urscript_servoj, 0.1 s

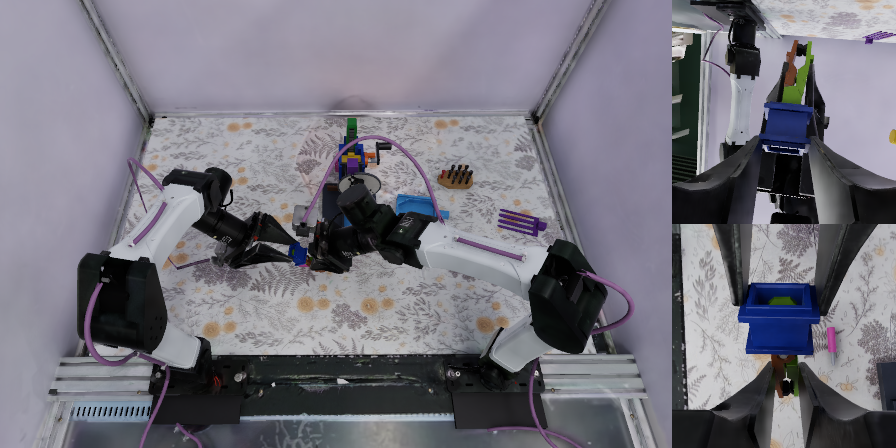R joints 53 88 62 -13 -26 -20, 196 64 160, 7 81 -58, 100 -8 0, 18. L joints -10 85 63 -75 52 -89, 199 116 200, -21 -75 -63, 98 -18 -11, 35. Camera -192 20 958, 51 0 -86, -1 -100 0
servoj([0.9308, 1.5389, 1.0756, -0.2339, -0.4493, -0.3427]) # right
rq_move(202) # right
servoj([-0.1741, 1.4899, 1.1063, -1.3114, 0.9007, -1.5585]) # left
rq_move(151) # left

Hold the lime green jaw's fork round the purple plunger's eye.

servoj([0.9324, 1.5426, 1.0817, -0.2487, -0.4452, -0.3393]) # right
rq_move(238) # right
servoj([-0.1714, 1.4823, 1.0991, -1.2958, 0.9043, -1.5669]) # left
rq_move(184) # left
